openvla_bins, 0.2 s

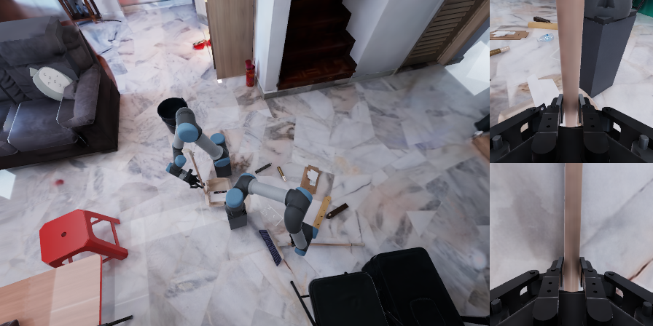R 382 646 1805, 2 79 61, 1 61 -79, 18. L -338 178 1793, 81 51 29, -33 81 -48, 17. Camera 1918, 0 -51 -86

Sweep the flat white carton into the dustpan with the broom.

128 129 129 128 128 128 0 128 128 128 128 128 128 0
